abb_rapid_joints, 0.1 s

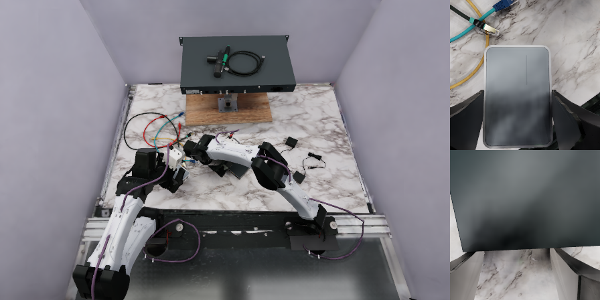R joints 61 138 116 -75 33 109, 268 58 19, 40 -36 -84, -71 -70 -4, 72. L joints -9 36 31 -44 21 22, 177 233 110, 54 -44 -72, -62 -78 0, 70. Camera -171 38 933, 49 -1 -87, -1 -100 0
T_ROB_R: MoveAbsJ [61.2,138.1,115.7,-75.0,32.6,109.4], vmax, fine, tool0;
T_ROB_R: g_MoveTo 71.9;
T_ROB_L: MoveAbsJ [-9.4,36.5,31.5,-44.1,20.7,21.8], vmax, fine, tool0;
T_ROB_L: g_MoveTo 69.5;

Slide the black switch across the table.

T_ROB_R: MoveAbsJ [58.8,139.7,119.5,-80.6,31.2,111.9], vmax, fine, tool0;
T_ROB_R: g_MoveTo 72.2;
T_ROB_L: g_MoveTo 57.5;
